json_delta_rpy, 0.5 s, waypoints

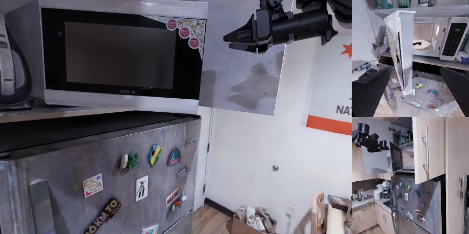R 408 27 206, 94 29 -19, 29 -96 0, 86. Camera 178 507 103, 63 -75 -19, -76 -65 5

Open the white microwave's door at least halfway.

{"done": true}
